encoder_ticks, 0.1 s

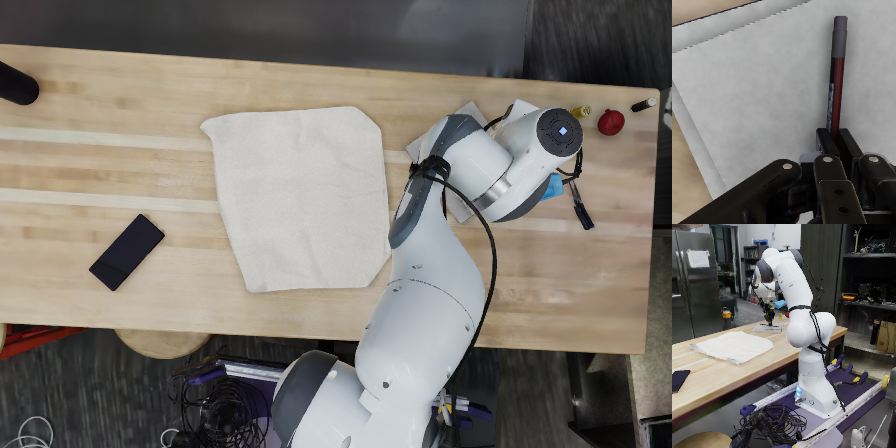R joints 6 31 -32 -99 21 125 -60, 617 -245 35, 0 -1 -100, -44 90 -1, 8. Camera 456 54 939, 0 -3 -100, 12 -99 3
2115,2402,1686,922,2283,3472,1362,8

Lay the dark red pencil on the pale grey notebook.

2111,2400,1688,925,2288,3463,1357,36
